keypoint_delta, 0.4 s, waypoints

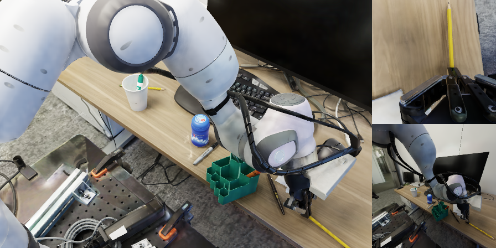R 301 783 421, 28 92 -27, -70 1 -71, 6. Camera 817, -1 73 69, 100 1 0

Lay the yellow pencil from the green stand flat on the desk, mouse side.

R507516498497498492506498501
